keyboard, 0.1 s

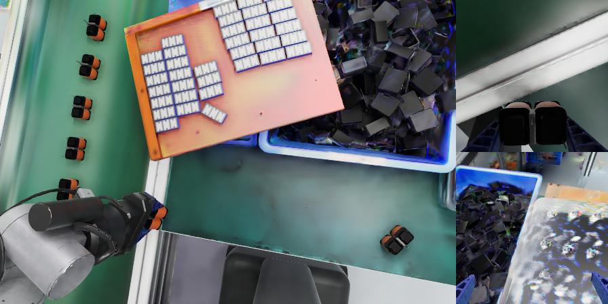R 375 371 90, -11 56 82, 99 2 12, 103. L -273 650 -77, 9 99 6, 49 -9 87, 55. Camera 700, -17 98 9, 99 17 0

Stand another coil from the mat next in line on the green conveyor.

L> a61 r2 s10 i1 q5 j7 x13
